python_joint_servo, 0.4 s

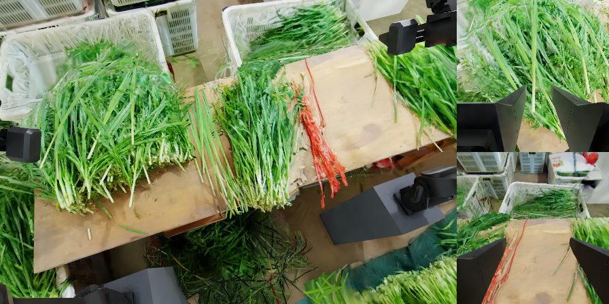R joints -1 69 74 -45 0 0, 349 -408 277, 76 -1 -65, -1 -100 0, 86. L joints 19 99 98 -70 22 42, 382 462 214, 42 -26 -87, -47 -88 4, 32. Camera 19 134 656, 40 -14 -91, -32 -95 0
right.servo_j([-0.025, 1.212, 1.287, -0.782, -0.006, -0.008])
right.gripper.move(0.086)
left.servo_j([0.327, 1.722, 1.715, -1.219, 0.390, 0.742])
left.gripper.move(0.032)

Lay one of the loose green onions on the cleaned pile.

left.servo_j([0.340, 1.768, 1.719, -1.209, 0.391, 0.768])
left.gripper.move(0.028)
